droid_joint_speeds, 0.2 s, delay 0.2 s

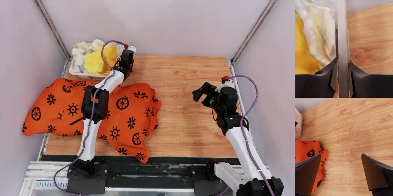R joints 6 59 46 -13 -3 25, 338 -249 216, 88 14 -44, -6 -91 -41, 88. L joints -19 137 110 -7 -19 3, 617 156 84, 84 5 -54, -8 -97 -21, 20. Camera -111 28 985, 48 -1 -88, 1 -100 2

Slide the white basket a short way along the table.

[0.00, 0.00, 0.00, 0.00, 0.00, 0.00, 0.00, -0.26, 0.25, 0.47, -0.30, -0.29, -0.24, 1.00]
